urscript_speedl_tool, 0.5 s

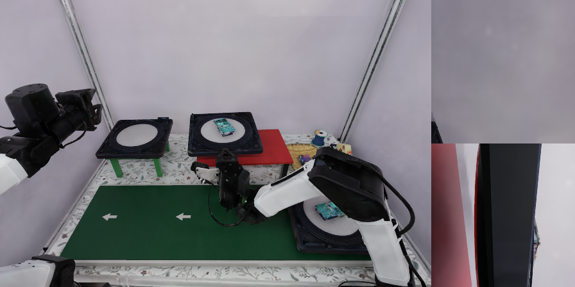R 20 471 562, -4 -3 100, -1 -100 -3, 21. L -345 264 566, 9 2 100, 0 -100 2, 41. Camera 667, -1 60 80, 100 2 0

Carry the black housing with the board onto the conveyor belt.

speedl(in_tool([0.001, 0.016, 0.002, 0.01, 0.00, -0.01]), a=5) # right
rq_move(255) # right
speedl(in_tool([0.000, 0.000, 0.000, 0.00, 0.00, 0.00]), a=5) # left
rq_move(136) # left
